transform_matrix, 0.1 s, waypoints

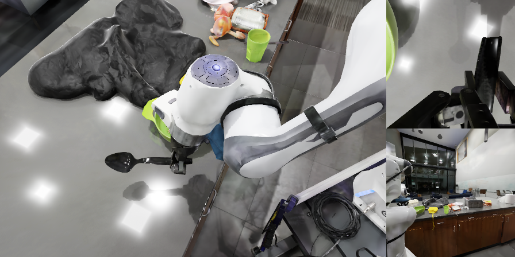R 295 555 143, 9 24 -97, -90 43 2, 20. Camera 36 618 746, 47 -21 -86, -43 -90 -1
matrix: -0.421 -0.902 0.093 0.295 -0.871 0.430 0.237 0.555 -0.254 0.018 -0.967 0.143; gripper: 0.020

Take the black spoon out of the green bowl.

matrix: -0.421 -0.898 0.124 0.272 -0.864 0.439 0.246 0.583 -0.275 -0.004 -0.961 0.110; gripper: 0.000
